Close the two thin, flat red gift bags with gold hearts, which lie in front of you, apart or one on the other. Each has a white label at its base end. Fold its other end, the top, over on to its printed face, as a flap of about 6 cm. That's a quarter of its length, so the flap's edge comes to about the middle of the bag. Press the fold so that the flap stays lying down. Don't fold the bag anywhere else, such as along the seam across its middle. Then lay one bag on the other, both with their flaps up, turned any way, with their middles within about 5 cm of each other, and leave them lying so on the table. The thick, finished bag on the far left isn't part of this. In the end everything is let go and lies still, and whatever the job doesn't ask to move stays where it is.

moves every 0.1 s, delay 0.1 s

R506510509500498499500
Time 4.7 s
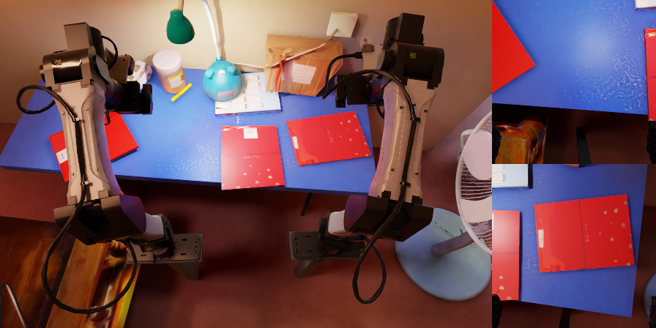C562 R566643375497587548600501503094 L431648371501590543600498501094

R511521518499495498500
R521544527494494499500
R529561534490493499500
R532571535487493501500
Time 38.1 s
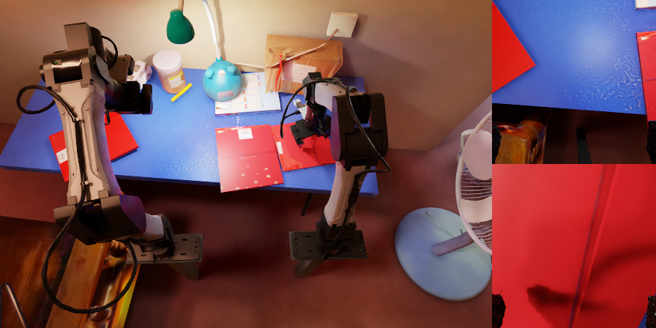C562 R552714389509600501592491538091 L431648371501590543600498501094

R440466471503451502500
R440482464501452501500
R441495459500453501500
R440499461501454501500
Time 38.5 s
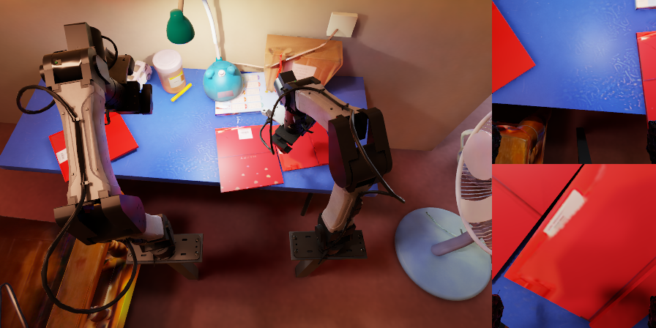C562 R533705380507599508560490579093 L431648371501590543600498501094

R440503464502454502500
R438505468504455504500
R445509474504461505500
R451511480504467506500
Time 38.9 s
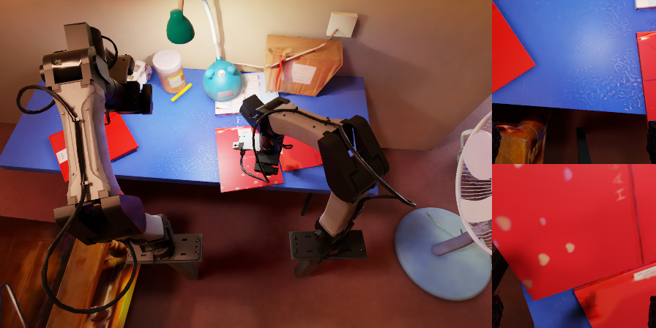C562 R516708364506600507514493599093 L431648371501590543600498501094

R464511487503477506500
R474513489501485505500
R484510495501492504500
R488506499500496504500
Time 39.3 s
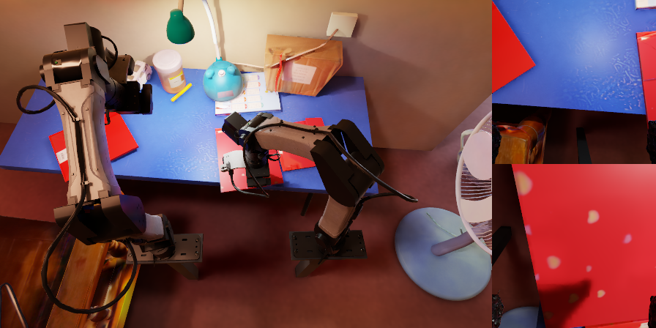C562 R508711358504600509489492599093 L431648371501590543600498501094

R489503501501498504500
R489502502501499505500
R490502502501499505500
R490502502501500504500
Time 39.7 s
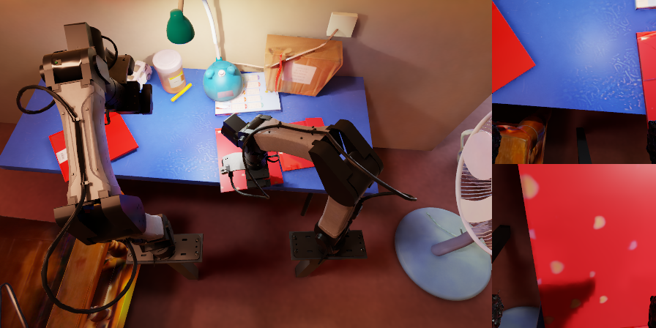C562 R507712358504600509487491599093 L431648371501590543600499501094

R492502501500500504500
R493501500499500503500
R496501499
R498501499
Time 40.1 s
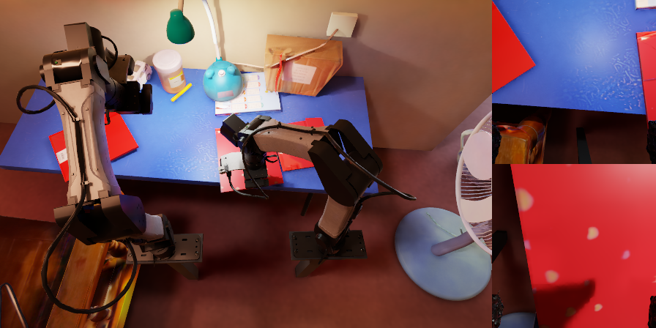C562 R505712358501600510486490599093 L431648371501590543600499501094

hold
hold
hold
hold
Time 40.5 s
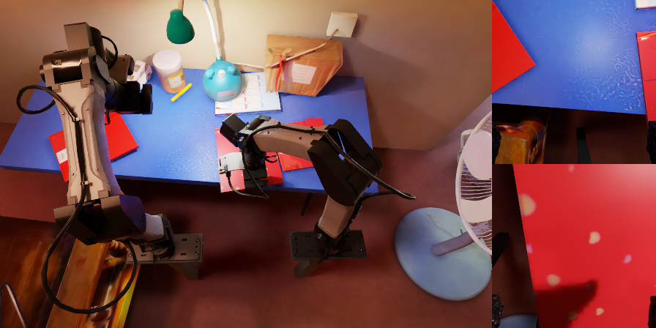C562 R505713358500600509486491599093 L431648371501590543600499501094

R495506506503499501500
R490513511507497503500
R492519509505497502500
R496520505504498501500
R498516504
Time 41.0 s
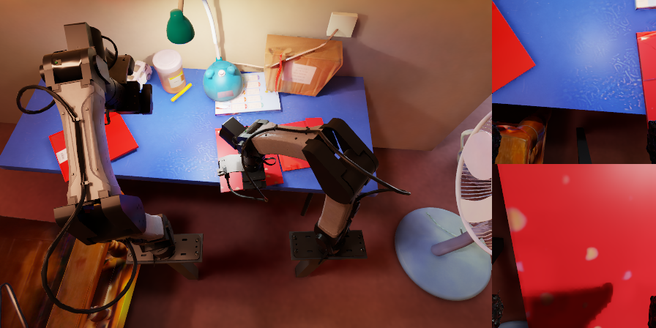C562 R503717359498599511486489598093 L431648371501590543600499501094

R500514502502499500500
R500511502
R501509501
R502508500
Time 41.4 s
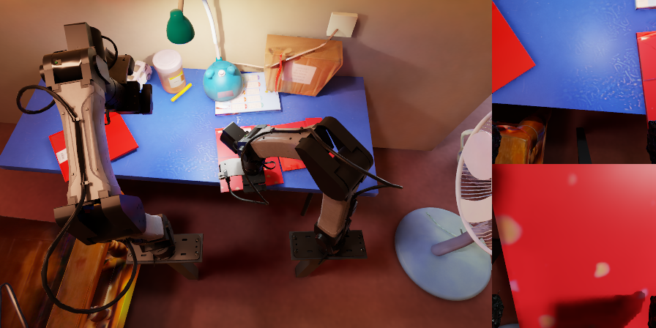C562 R504721358498599511485489598093 L431648371501590543600499501094

R502507500
R502508499
R502509498
R503512498
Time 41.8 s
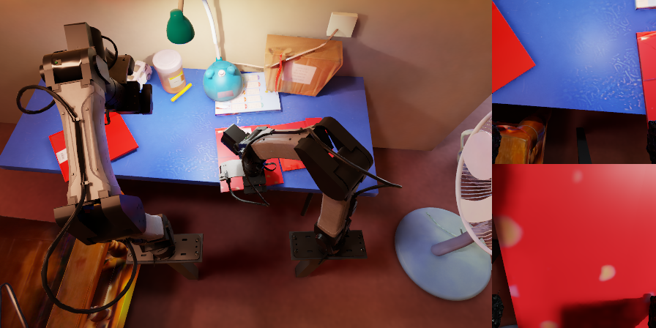C562 R504723358498599511485488598093 L431648371501590543600499501094

R503514497
R505516495499500498500
R507518493498500497500
R507518493498500497500
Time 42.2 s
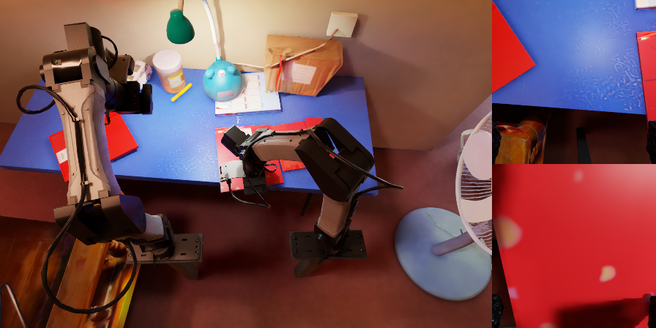C562 R504723358498599513485487598093 L431648371501590543600499501094

R506517493498500498500
R506517493497500498500
R506517493497500498500
R506517493497500498500
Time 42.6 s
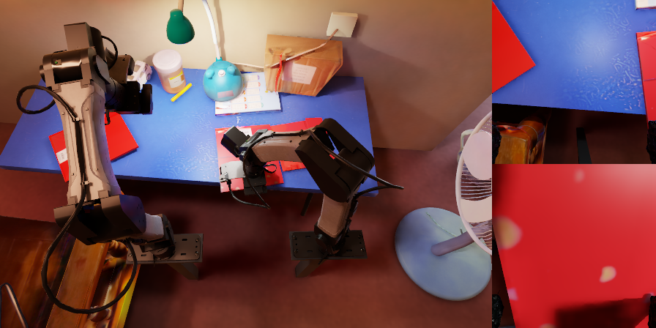C562 R504723358498599514485485598093 L431648371501590543600499501094

R506517493497500498500
R506517493496500498500
R506517493496500498500
R505519495496500498494
R504521496495500498494
R503523499493500497489
R501524501491500497492
R501521500488499498493
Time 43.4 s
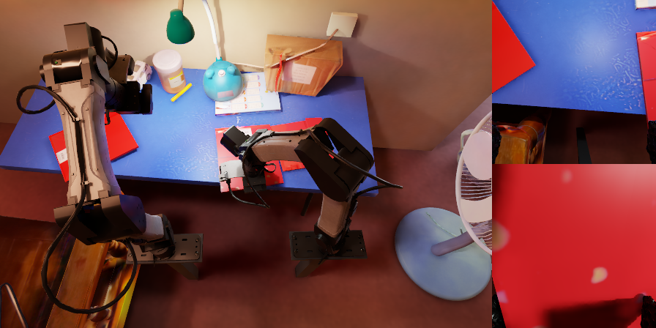C562 R503723360498599516485484598082 L431648371501590543600499501094

R504519496484499497500
R509520493478499496494
R506519492473499496495
R509515489471498496492
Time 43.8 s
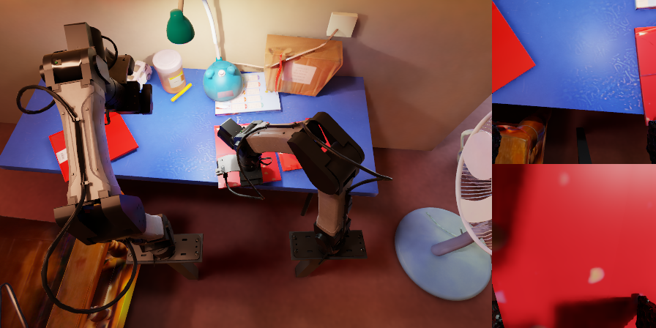C562 R502722362500600510485490598077 L431648371501590543600499501094

R508516491467498496493
R510515488467498495491
R515513482459497493500
R513511481454498493493
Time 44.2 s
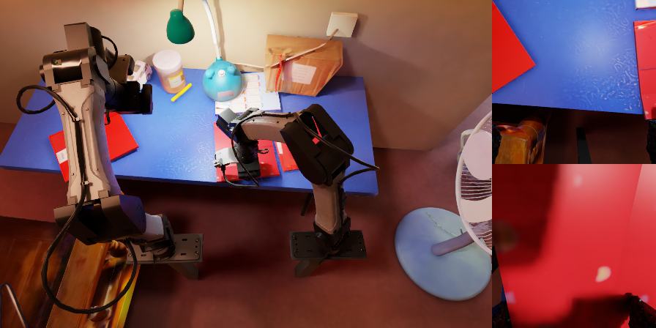C562 R500721365502600493486508599069 L431648371501590543600499501094

R514514479460498494494
R514516480465497493492
R514517480468497493495
R514519480475498494500
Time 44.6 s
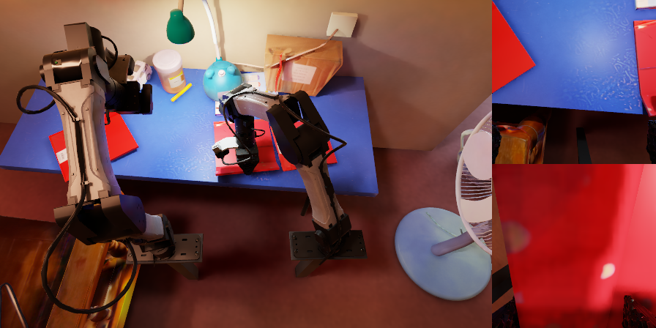C562 R500718365505592461486539591061 L431648371501590543600499501094

R513521481482498495500
R513522480487498495500
R513523481488497494500
R500500500500500500500
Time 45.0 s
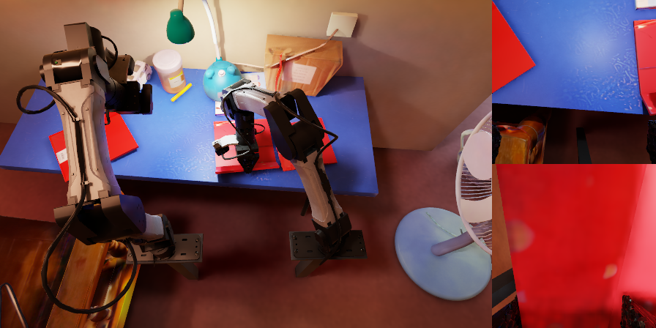C562 R500718366504589454486546588060 L431648371501590543600499501094

hold
R501500500
R501499500
R501498500
R501497500
R501497500
R501497500
R501497500
R501497500
R501497500
R501497500
R501497500
R501497500
R501497500
R501497500
R498497511514501499515
R494498523529502498515
R491495531546503501508
R486491539558504505500
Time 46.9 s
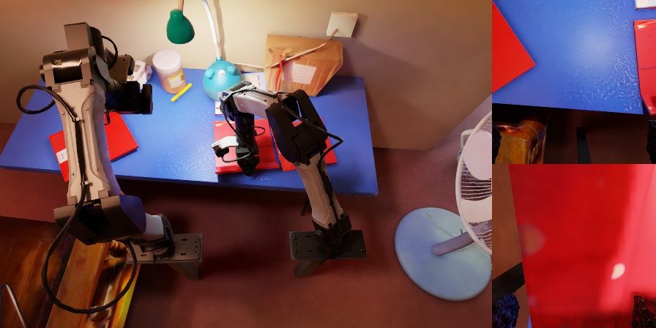C562 R500718365504593463486538592073 L431648371501590543600499501094

R490483532560505507500
R492476527559505509500
R499482511545503506484
R505489498532501503484
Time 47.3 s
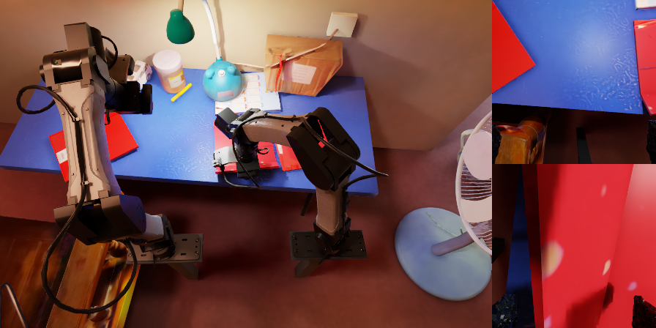C562 R500718364498600510483490598070 L431648371501590543600499501094

R504491503521502502460
R502490510515503502460
R498487516511504502460
R499488513509503502477
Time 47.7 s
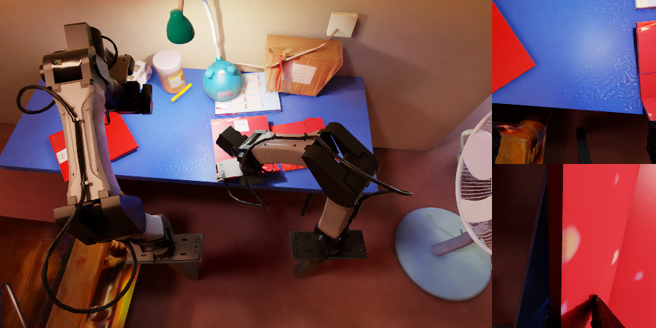C562 R501717362497596528482472594019 L431648371501590543600499501094

R501496505503501500487
R506504496498501498495
R504502498499501498495
R504502497499501498495
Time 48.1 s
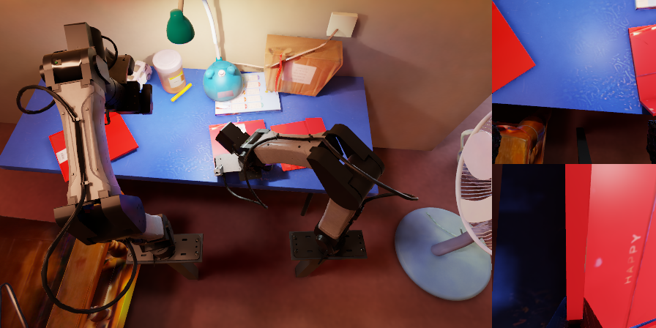C562 R500714365494594534485466593006 L431648371501590543600499501094

R511493488485500494495
R517484479470500491495
R514480476458502491495
R510480475453504494495
R506485476453504495495
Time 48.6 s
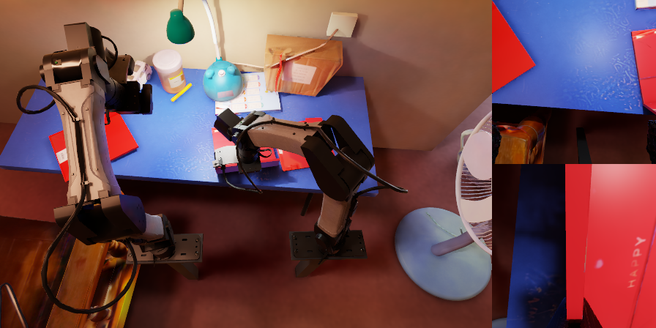C562 R501711365501599511487489598006 L431648371501590543600499501094

R505487478453504496495
R503492487460502498495
R503496494466501499495
R503497498476500500495
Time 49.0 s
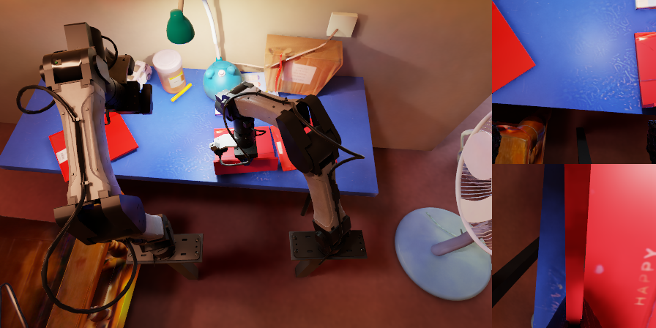C562 R500712365505596472493528596006 L431648371501590543600499501094

R501496503483500500495
R501494505492499500523
R500494509498499501523
R502495509499499501536
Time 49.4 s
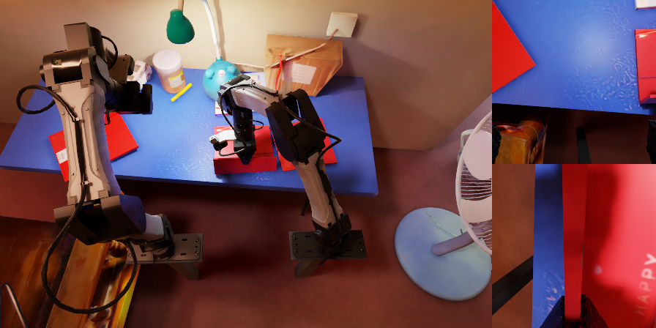C562 R499714368505591459495541591019 L431648371501590543600499501094

R503495511498498501520
R503497513498498500529
R504498512498498500520
R504498511498498500529
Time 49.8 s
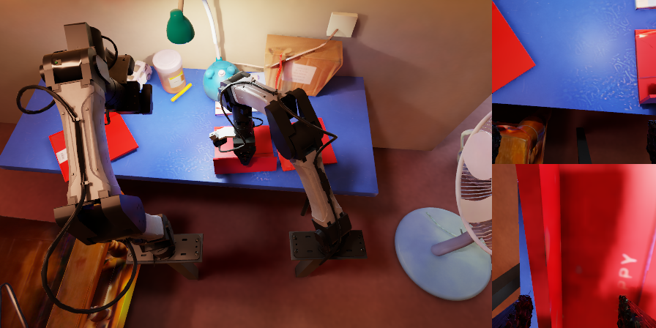C562 R499715372504591460494541591060 L431648371501590543600499501094

R504498512498498499520
R503499515499499500513
R503501517
R505506510
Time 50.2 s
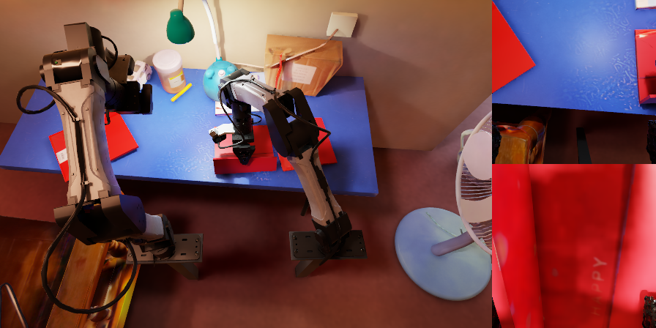C562 R498716375503591460494540591086 L431648371501590543600499501094

R506510504
R507508501
R507508500
R507508500
R507508501
R507508501
R507508500
R506508500
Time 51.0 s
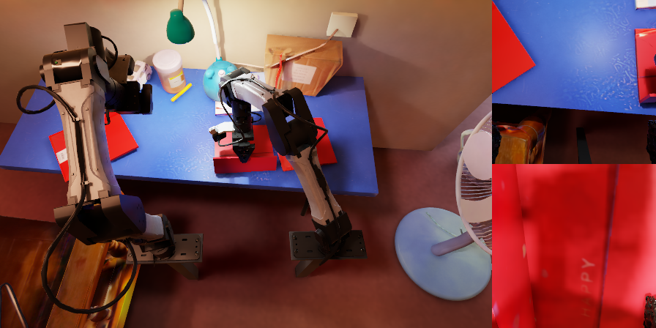C562 R497717378503591460494540591087 L431648371501590543600499501094

R506508500
R505516500
R504526500501499499500
R504527500
R504531502502499499494
R504534503502499498494
